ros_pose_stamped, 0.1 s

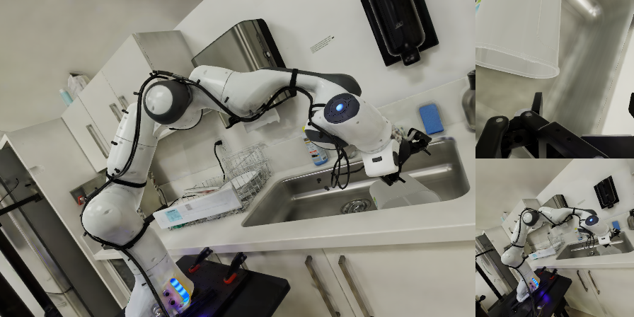R 538 -565 201, 66 -4 -75, 53 -69 50, 88. Camera -199 -807 555, 63 75 -17, 63 -63 -46
pose: {position: {x: 0.5380, y: -0.5649, z: 0.2008}, orientation: {x: 0.862, y: 0.365, z: 0.315, w: 0.154}}
gripper: {position: 0.0880}

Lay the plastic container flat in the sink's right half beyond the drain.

finished: true
